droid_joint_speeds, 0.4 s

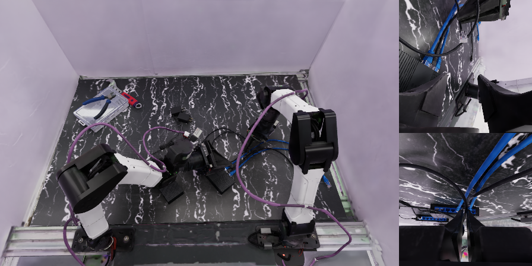R joints 5 118 88 -72 -15 46, 309 -207 53, -22 23 -95, -67 -74 -2, 5. L joints -51 104 42 43 16 -72, 228 -104 87, 36 -87 -33, -7 -38 92, 48. Camera -117 -14 843, 53 -1 -84, -2 -100 0

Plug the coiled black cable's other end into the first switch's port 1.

[0.00, -0.01, -0.02, 0.02, 0.00, 0.00, 1.00, -0.17, 0.01, 0.08, -0.17, -0.38, -0.38, 0.44]
